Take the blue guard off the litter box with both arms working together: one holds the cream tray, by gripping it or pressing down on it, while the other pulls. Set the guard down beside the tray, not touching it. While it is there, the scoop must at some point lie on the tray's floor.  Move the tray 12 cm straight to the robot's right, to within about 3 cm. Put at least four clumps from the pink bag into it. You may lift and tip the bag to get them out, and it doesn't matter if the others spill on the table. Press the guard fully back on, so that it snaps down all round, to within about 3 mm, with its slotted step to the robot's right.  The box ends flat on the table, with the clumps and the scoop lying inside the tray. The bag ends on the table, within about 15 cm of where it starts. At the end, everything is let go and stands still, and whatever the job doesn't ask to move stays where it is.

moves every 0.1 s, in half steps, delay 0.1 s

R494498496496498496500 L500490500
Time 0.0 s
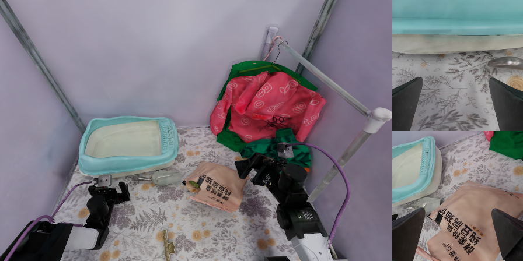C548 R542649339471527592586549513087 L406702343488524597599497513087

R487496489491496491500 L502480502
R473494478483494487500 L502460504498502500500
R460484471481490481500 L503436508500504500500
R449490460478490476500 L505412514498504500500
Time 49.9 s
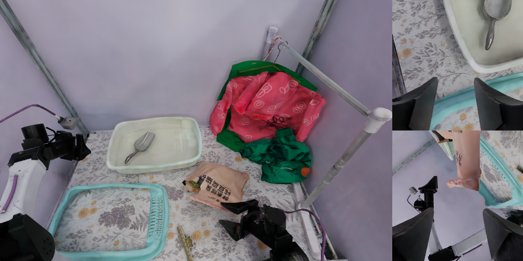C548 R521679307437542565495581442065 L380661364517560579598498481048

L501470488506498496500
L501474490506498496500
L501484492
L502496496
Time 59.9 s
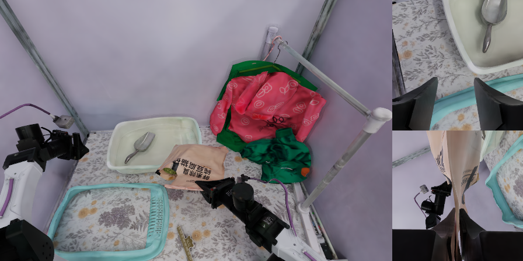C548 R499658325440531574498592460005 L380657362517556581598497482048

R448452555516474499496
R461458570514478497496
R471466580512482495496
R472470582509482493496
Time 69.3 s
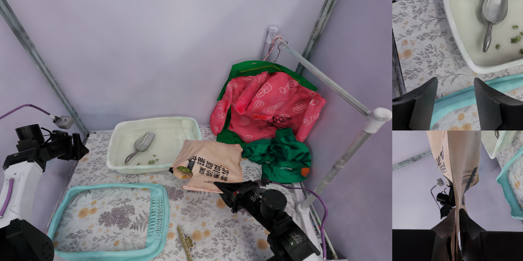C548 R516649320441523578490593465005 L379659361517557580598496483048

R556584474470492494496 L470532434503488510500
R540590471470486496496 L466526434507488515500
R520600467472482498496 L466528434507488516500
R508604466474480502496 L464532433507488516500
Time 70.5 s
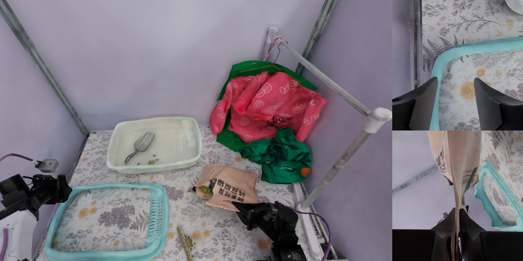C548 R533683316447535577489588453005 L365680328492561579600506505048

R485540487496486504496 L466542436503490516500
R485534487496486504496 L468544436503492516500
R483528485494486504496 L476540442503496514500
R483526485494486506496 L478538446505496512500
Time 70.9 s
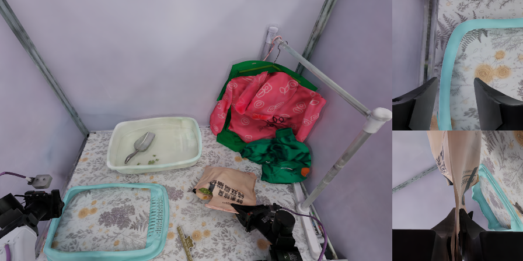C548 R533688316447534578489588454005 L359686317482561577598511514048

R483522485492486505496 L485528461505500510500
R485522485490488505496 L490522471505502510500
R489518489492490503540 L499512488505506508500
R494514494494494500540 L504506498506506506500
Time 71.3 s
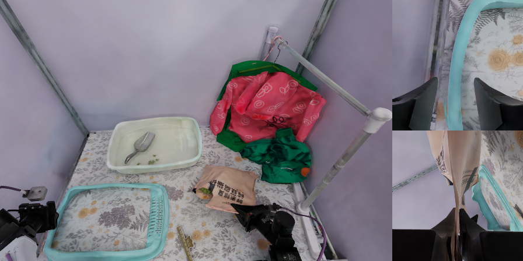C548 R533688317447531579490590458008 L355692308475561575597515519048

R495522486482496503540 L508502505506508504500
R494544474459494507519 L510502505506506502500
R492552463439494514519 L512504505506506502500
R491556453423492517511 L512506503504506500500
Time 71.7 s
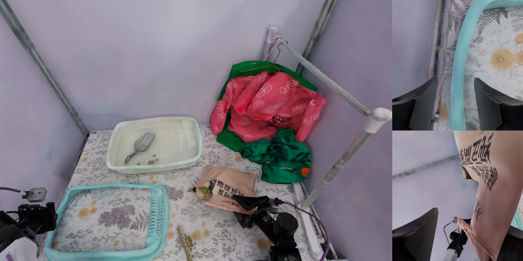C548 R533680318447521582492595471054 L354692308475560576597517519048

R494562441410492520507 L510504503
R495568431402492524500 L504500504
R499570422406492524500
R498568416412490524500
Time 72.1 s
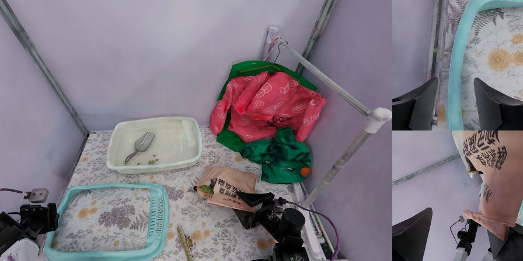C548 R535674316447528580490592461069 L355692308476558578597517516048

R492568417422488525500
R485564421428486525500 L502504498
R479560424436484528500 L502504498
R481554429440486528500 L500504498
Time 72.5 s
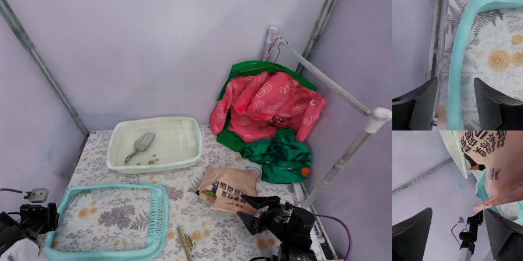C548 R538674312449538578491587452069 L355692308477558578597517516048

R479554430440488530500
R472552432442488534500
R470546432443488536500
R470542434445490538500
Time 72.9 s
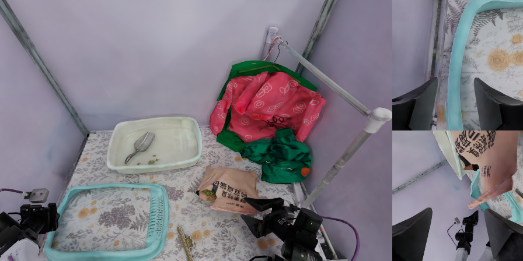C548 R541674309451542576495586449069 L356692308477558578597517516048

R468536436447490541500
R462532439449490541500
R456530443451490543500
R455528447451490545500
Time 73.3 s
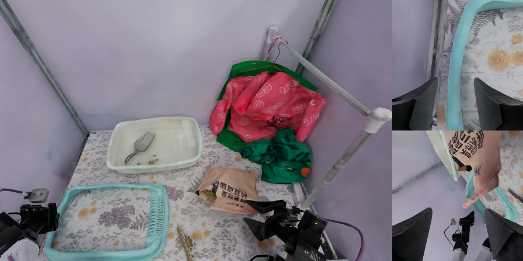C548 R543676307452545575497585447069 L356692308477558578597517516048

R457526451451492545500
R459526451451494545500
R459524453451494545500
R463524453453496543500
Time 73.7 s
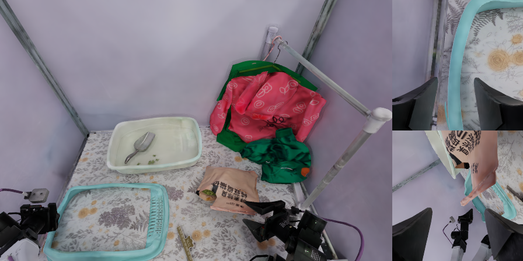C548 R542676307450546574498584446069 L356692308477558578597517516048

R465522456457498537500
R469520460464498530500
R472516462468500524500
R478516466473500520500
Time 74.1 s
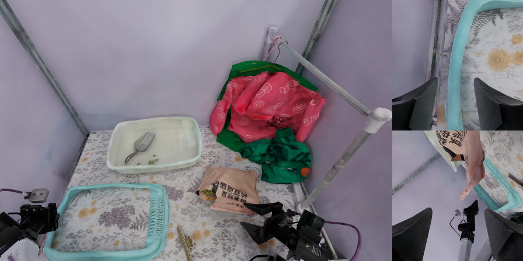C548 R540677305444547568491579439069 L356692308477558578597517516048

R482516471475502518500
R484514475479502515500
R485512481481500513500
R489510485485500509500
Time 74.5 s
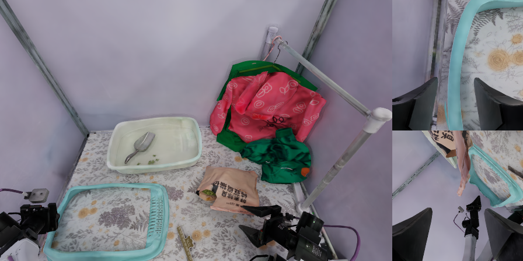C548 R538678302441548565487574434069 L356693308477558578597517516048

R493510489487500507500
R496508494492502505500
R498506496494502504500
hold
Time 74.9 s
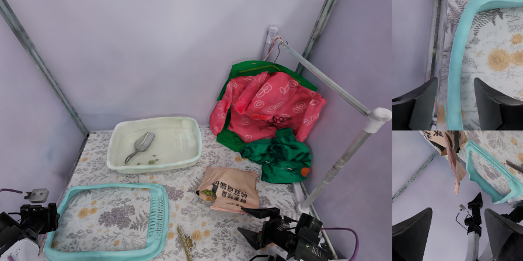C548 R537679301440549563485571431069 L356693308477558578597517516048

hold
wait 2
L498508500
L496516500
L492530499
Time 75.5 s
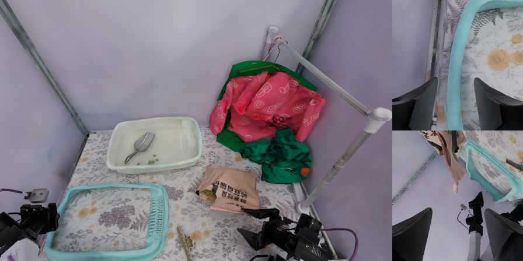C548 R537679300439549563484569430069 L356693308477559578597517516048

L490542499502500502500
L484550501504500504500
L482552505505500508500
L477542509507502511500
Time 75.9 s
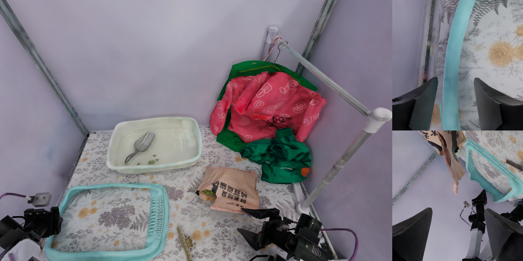C548 R537679300439549563484569430069 L355701307478561576598514517048

L477534511509504513500
L477518513509504513500
L481508515511504513500
L487498515509504511500
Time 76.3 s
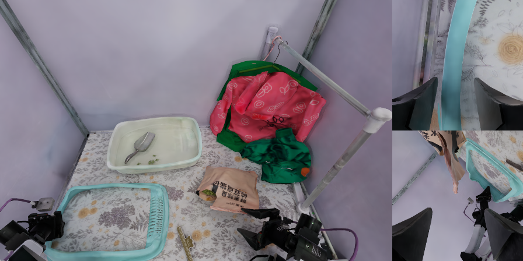C548 R537679301440549563484569430069 L353709306477562575597515518048

L493492514509504509500
L495490512508504507500
L499492510508504505500
L501494508506504502460
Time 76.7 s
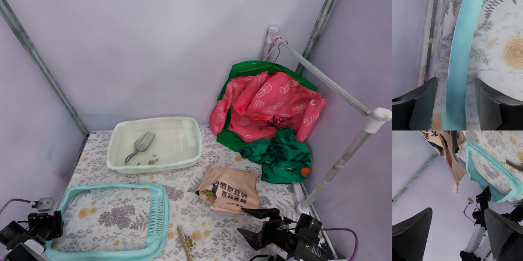C548 R537679301440549563484570430069 L351710307475560576597517518048

L504496506506504502460
L504496506504504502463
L504496504504502500485
L504496504504502498485
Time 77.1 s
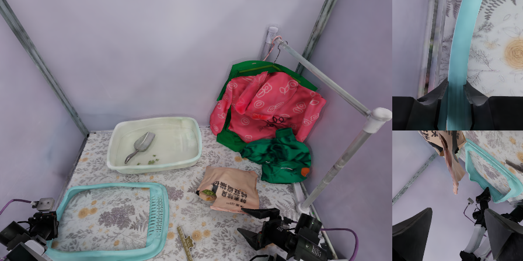C548 R537679301440549563484570430069 L351709307475558577597519518015

L504496504502502498485
L502496504
L502498504
L504496504
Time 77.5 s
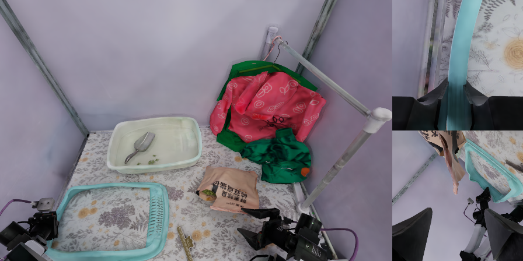C548 R537679301440549563484570430069 L351709307475558577597519517015

L504496504504502496490
L506492504506502496490
L506488504508500495490
L506480500512500495490
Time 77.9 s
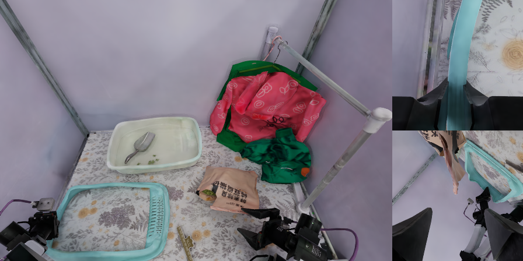C548 R537679301440549563484570430069 L352709308476557578597518516015

L506470496516498493490
L507454492524498494490
L509442493530498494490
L511430491534500494490
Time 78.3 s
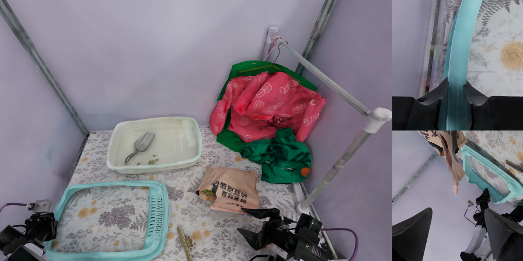C548 R537679301440549563484570430069 L351705307476552582597517518015

L513424491537500492490
R498482500 L516416495535502492490
R494462498 L518414497535502490490
R492434497502498498500 L523412510529502490490
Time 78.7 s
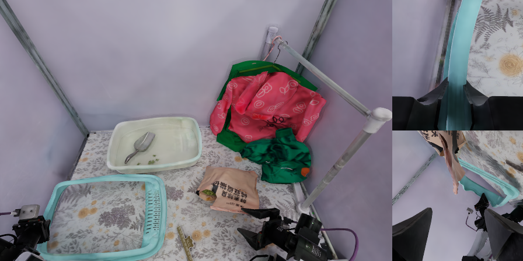C548 R537679301440549563484570430069 L351694304474537589596516521015

R486412495502496496500 L525412518523502487490
R482412497505494492500 L526408534515500489490
R482418499505492488500 L525402544507498488490
R485444511507490482500 L526406554501496488490
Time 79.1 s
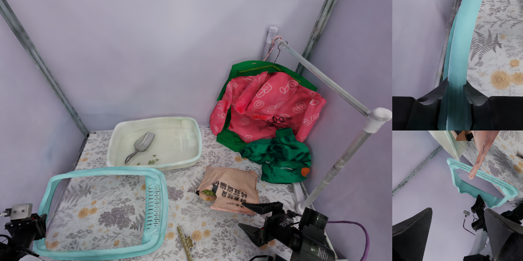C548 R536667301441548565488574434069 L353684305476528593597515521015

R492458524512490475500 L521418551493488485490
R498476530511494479500 L510446535491484485490
R501482544518494473500 L508456535489480485490
R500482556524494468500 L507458539489478487490
